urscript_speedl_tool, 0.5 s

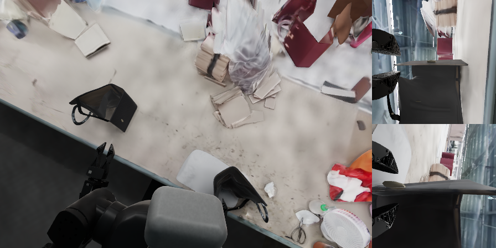R 151 1040 -42, 16 2 99, 97 -16 -16, 55. L -388 968 211, 25 -3 97, -97 0 25, 27. Camera 1117, 0 95 32, 100 0 0

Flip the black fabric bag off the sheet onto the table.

speedl(in_tool([-0.006, 0.001, 0.019, 0.01, 0.01, -0.01]), a=5) # right
rq_move(250) # right
speedl(in_tool([-0.007, -0.005, -0.073, -0.08, 0.02, 0.00]), a=5) # left
rq_move(178) # left
